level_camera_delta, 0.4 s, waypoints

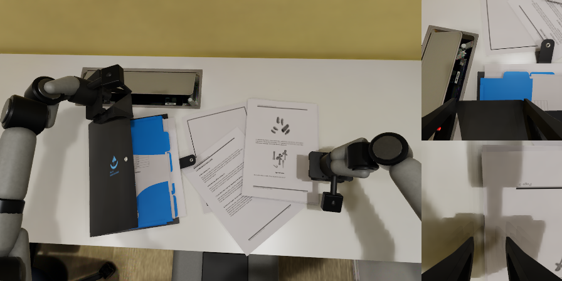R 263 772 143, 0 100 0, -99 0 11, 31. L -237 630 295, 63 77 9, 14 0 -99, 65. Camera 801, -4 95 30, 100 5 0

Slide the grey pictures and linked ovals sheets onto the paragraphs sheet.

R500514498499500500469 L500500500500501500489
